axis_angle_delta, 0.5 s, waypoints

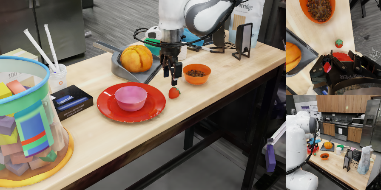R 469 343 84, -5 0 -100, -89 46 4, 68. Camera -157 1220 721, 55 -63 -55, -75 -66 0

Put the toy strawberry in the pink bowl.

position: -1.1 -1.3 -0.2; rotation: 0.02 -0.32 0.95 7.5; gripper: 6.8
